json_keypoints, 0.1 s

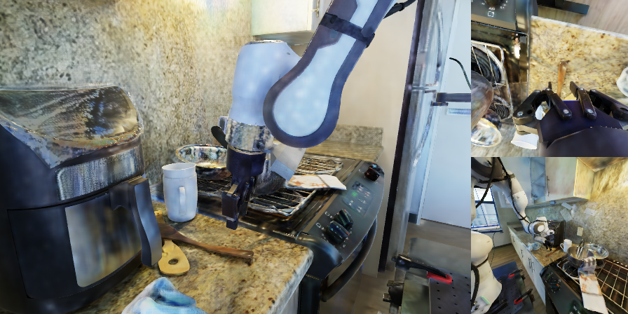R 513 75 59, 19 -7 -98, -17 98 -11, 46. Camera 220 542 335, 52 -82 -25, -84 -54 0
{"arm": {"points": [490.1, 84.1, 176.8, 518.4, 42.8, 62.9, 507.5, 107.6, 55.8]}}

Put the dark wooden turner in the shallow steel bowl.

{"arm": {"points": [485.2, 90.8, 166.5, 513.0, 47.6, 53.1, 503.1, 112.8, 45.3]}}
